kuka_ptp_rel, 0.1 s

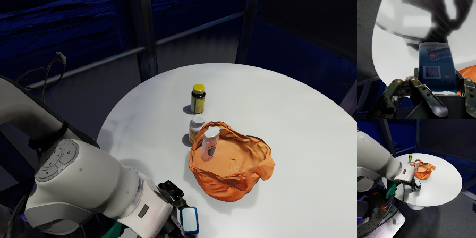R joints -28 -4 -6 -169 -5 199 3, 399 -244 62, 51 -29 -81, 50 87 1, 61. Camera 268 -398 617, 37 58 -72, 84 -54 0

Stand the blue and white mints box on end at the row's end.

PTP_REL {A1 0.01, A2 -0.07, A3 0.12, A4 0.05, A5 0.30, A6 -0.21, A7 -0.18}
GRIP(87.0)
